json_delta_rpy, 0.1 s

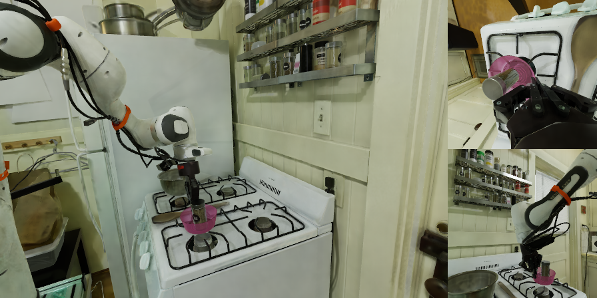R 457 184 99, -1 -27 -96, 4 96 -27, 3. Camera 273 -532 468, 38 90 -22, 91 -40 -6

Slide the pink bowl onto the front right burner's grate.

{"arm": {"position": {"x": -0.1, "y": -0.2, "z": -1.7}, "rotation": {"roll": -0.4, "pitch": 0.4, "yaw": 0.0}, "grip": 0.00}}
